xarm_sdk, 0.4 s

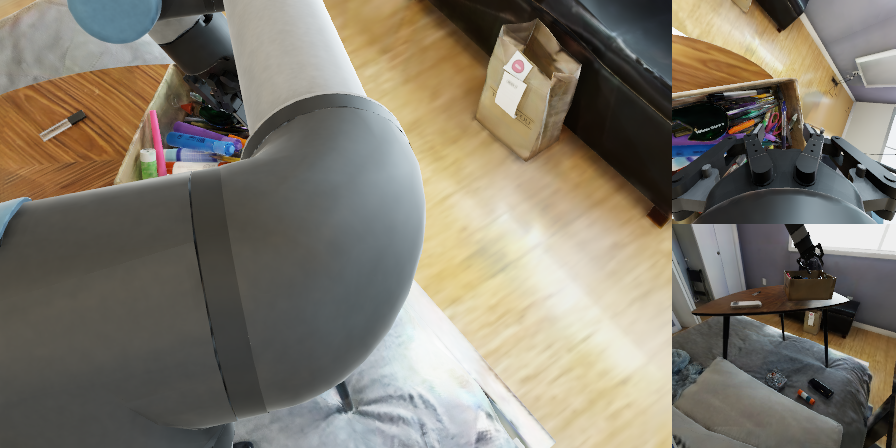R 633 -200 134, -46 -35 -82, -70 -43 58, 61. Camera 148 -1 788, 42 -25 -87, -52 -85 0
arm.set_servo_cartesian([633.3, -199.8, 134.0, 144.7, -2.7, -56.7])
arm.set_gripper_position(610)

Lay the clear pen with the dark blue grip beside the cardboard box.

arm.set_servo_cartesian([634.5, -224.2, 118.4, 144.6, -2.7, -56.7])
arm.set_gripper_position(196)
